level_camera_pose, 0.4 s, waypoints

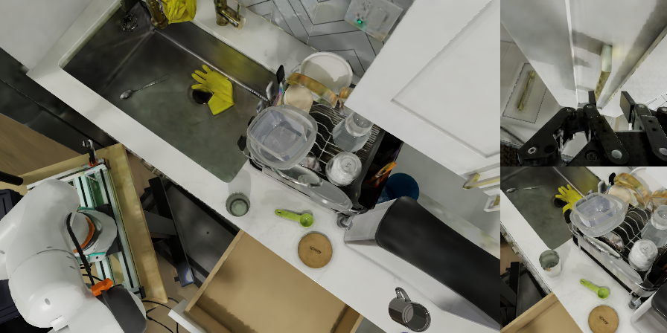R -60 1065 -377, 99 14 9, 12 -97 21, 36. Camera 1171, 0 97 23, 100 0 0
R485766156599514509512403521036

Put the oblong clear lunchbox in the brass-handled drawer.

R469746166600498493500404529036
